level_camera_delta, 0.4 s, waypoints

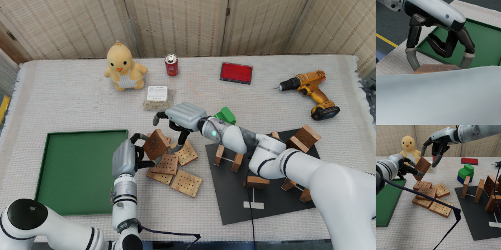R -81 711 283, -71 55 -44, -54 -1 84, 91, tips -23 73 143, -26 152 150, -37 81 95, -41 87 70, -53 92 57. L -125 746 257, 73 49 47, -54 1 84, 64, tips 0 83 133, 13 139 149, 23 82 97, 37 84 82, 59 86 88. Camera 902, -2 91 41, 100 2 0

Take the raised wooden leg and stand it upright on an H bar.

R488510493499500501505t500500500i500500500 L502500500500500500455t500500500i500500500
